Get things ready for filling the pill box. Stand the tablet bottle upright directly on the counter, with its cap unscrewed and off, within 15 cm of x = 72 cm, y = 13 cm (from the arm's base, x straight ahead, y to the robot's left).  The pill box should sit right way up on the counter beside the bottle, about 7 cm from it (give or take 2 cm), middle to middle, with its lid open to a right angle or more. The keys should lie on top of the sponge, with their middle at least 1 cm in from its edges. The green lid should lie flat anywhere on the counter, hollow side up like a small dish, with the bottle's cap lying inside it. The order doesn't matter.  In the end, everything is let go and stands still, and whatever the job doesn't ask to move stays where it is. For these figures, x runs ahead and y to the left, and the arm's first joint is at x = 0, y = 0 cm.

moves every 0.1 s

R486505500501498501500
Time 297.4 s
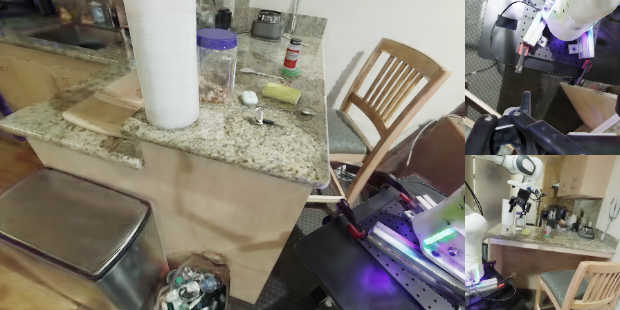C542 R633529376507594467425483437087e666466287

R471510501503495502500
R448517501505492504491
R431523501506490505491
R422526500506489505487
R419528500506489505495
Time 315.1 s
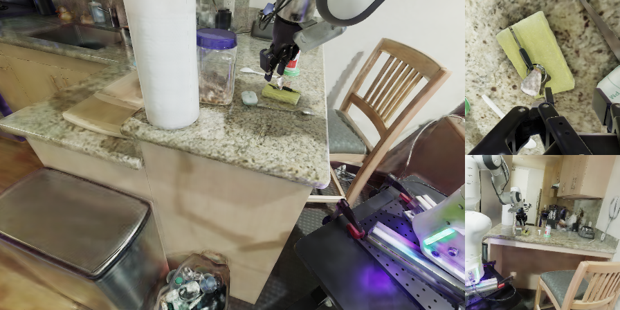C542 R536566410499595532420518443046e628458328

R475502490513522512505
R472503488515524514500
R474503489513522514500
R469505488515524517500
R465508487516525519500
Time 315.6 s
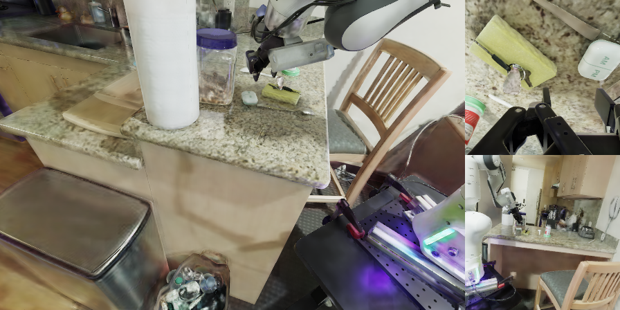C542 R528565406496586552405513472050e627458327

R467514488513521518505
R472520490509517515505
R481518496504511509500
R488513500502507505500
R490508503500504503500
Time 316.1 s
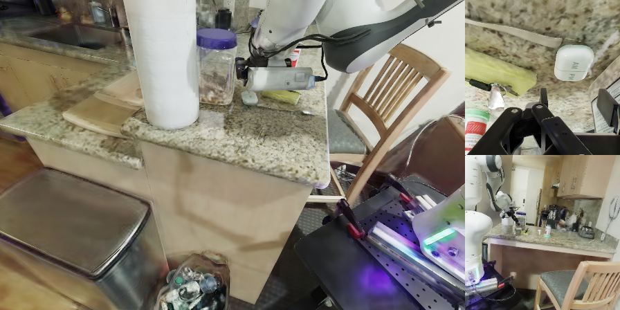C542 R523569402494579561401501488055e623459328

R490505503500503502500
R490504503
R491504503
R491505502
R493505501
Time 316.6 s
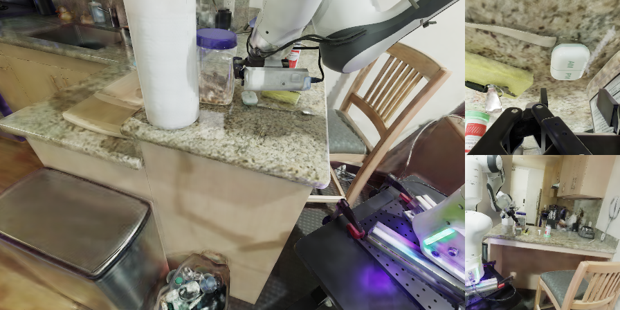C542 R521569403494579561401500490055e622460329

R496503500
R498501500
hold
R501498500
R501498500
R502499500
R502499500
R502499500
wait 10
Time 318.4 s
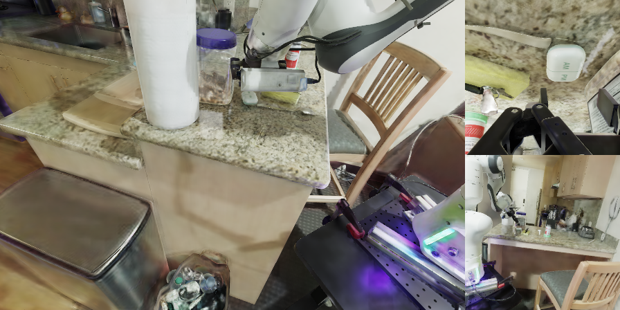C542 R520570403494579561400500490055e621460330

hold
hold
R502508501500498500500
R503516503
R502523503500497500500
R500529503
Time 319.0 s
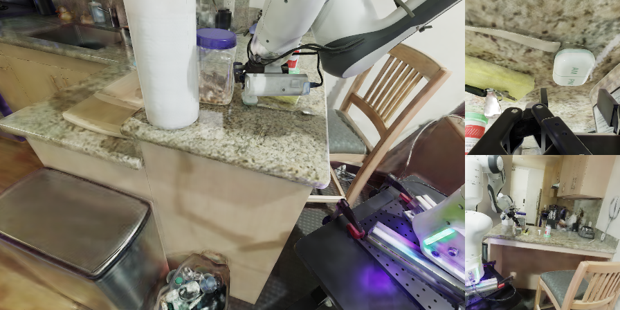C542 R522573404494578562401501488055e621460330

R497529502
R495528501
R493523501
R493518501
R493513501
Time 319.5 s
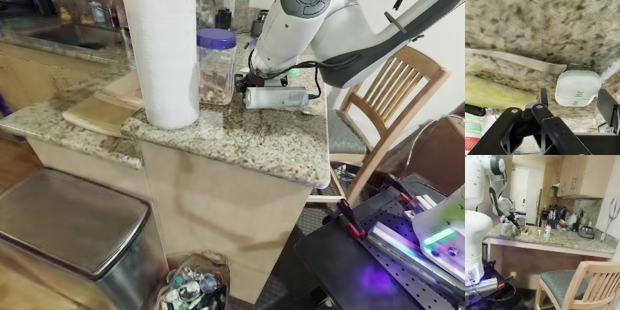C542 R523579404493578562401502487055e618462332

R493510501
R493508501
R493507502
R493507502498499502460
R493506502498500501460
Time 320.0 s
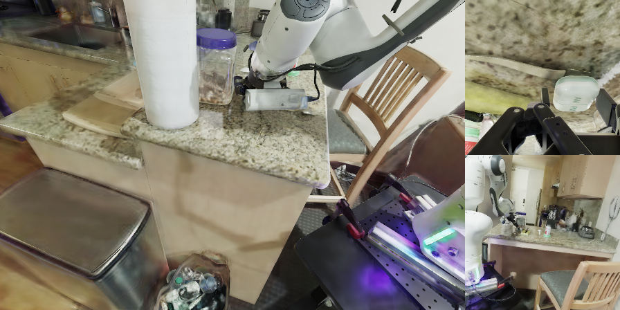C542 R522581403493578562401501487049e618462333

R494504503499500501460
R495502503499500501460
R497502502499500500460
R499502501499500500460
R500486500
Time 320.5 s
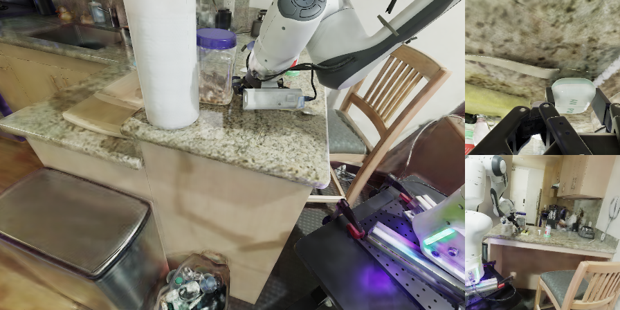C542 R521581404492579561401500487044e617462334

R501469500
R505456508495491495490
R508454510495487494490
R514450516493481492490
R516457515494482492490
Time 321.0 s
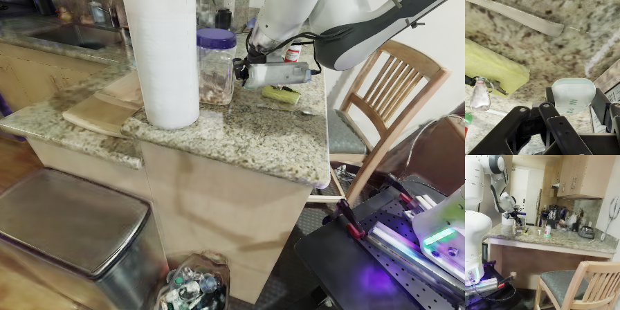C542 R520572408490582556402502479044e621461332

R518468517492477491490
R516478515492477492490
R517485517491474492490
R516488517492474492490
R516489518492472493490
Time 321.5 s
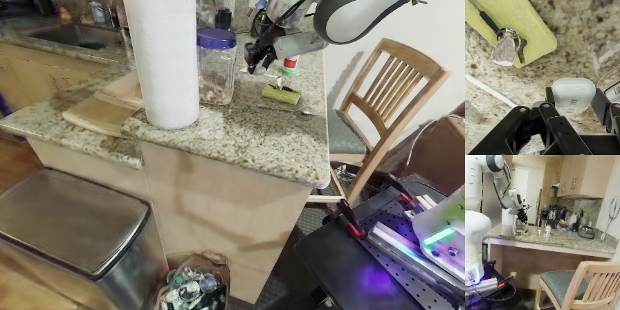C542 R526565418484590542414508450044e625460332

R514489516493472495490
R514491518492470495490
R512492516493472496490
R514493516492469497490
R512495511493472498490
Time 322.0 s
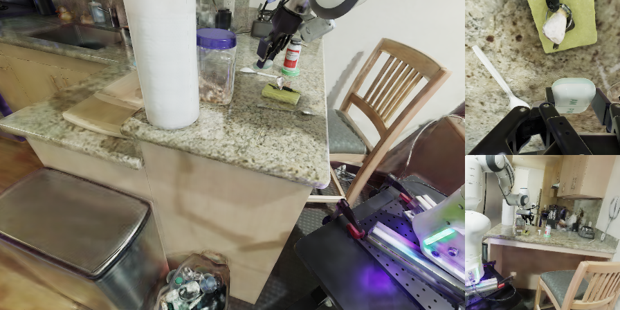C542 R532563427477593527436506424044e626460334

R515495512492467498490
R512495508492471499490
R517494508492466501490
R512493504493471502490
R519493506492463504490
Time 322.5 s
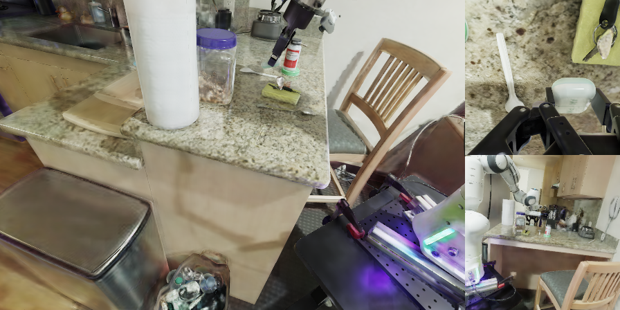C542 R539564433471595511467500406044e626461338

R524492504492459507490
R520491502493464508490
R525490503493460511490
R530491499494455515490
R536491496494449520490
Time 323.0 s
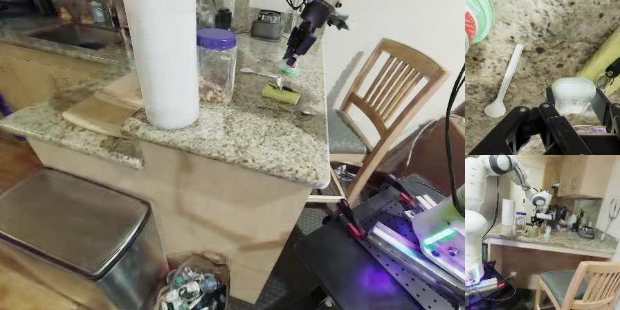C542 R553564436464592487515491401044e628463345

R539501497495449524490
R539510498496451527490
R524522498497462524490
R511531498498473519490
R496528496499483514490
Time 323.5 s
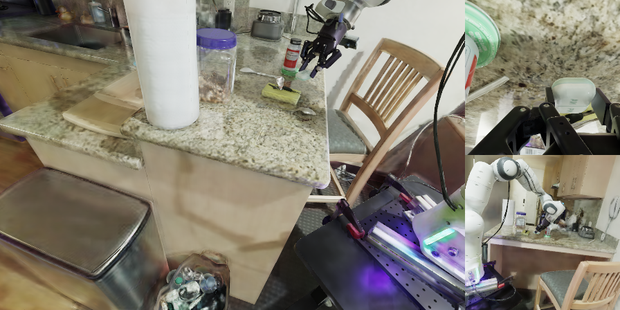C542 R570575438457582464559496420044e629468357

R488521494499489510490
R485509494499493508490
R486501496500495506490
R488499495500496505490
R488501495500497505490
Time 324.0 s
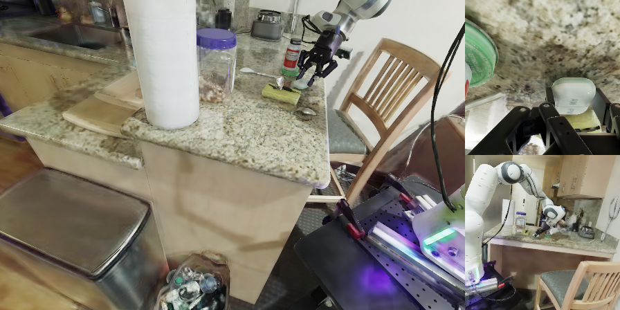C542 R570581437456581461564497423044e628471362

R489501495500497505490
R489501495500497505490
R489501495500498504490
R489500495500498504490
R489500495500498504490
R489500495500498504490
R489500495500498504490
R489500495500498504490
R489499495500498504490
R489497495500498504490
R489497495500498504520
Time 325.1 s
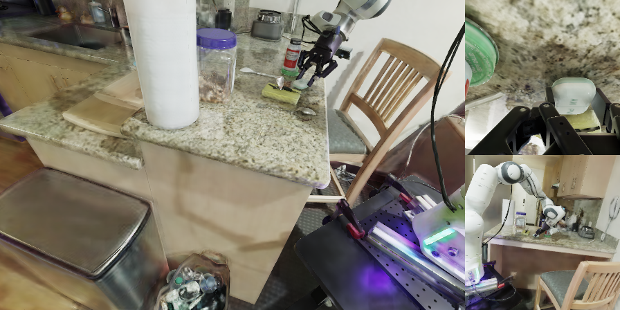C542 R570581437456581461564498423044e628471362

R489497495500498504520
R489497495503498500520
R489497495507498495513
R491494495513498488505
R496492493517498481500
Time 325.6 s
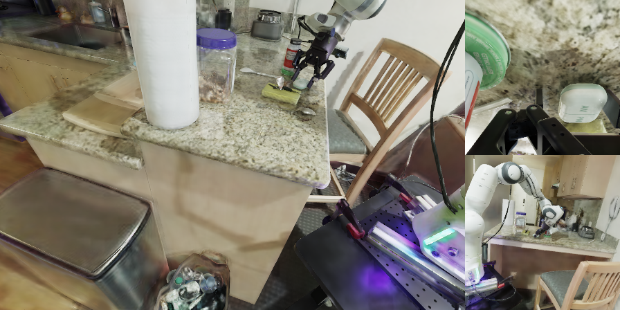C542 R568583439462586466565499424064e626470360

R499488489520499477500
R501487486521500476500
R503486485521500476500
R506486486521501476500
R507487488521501476500
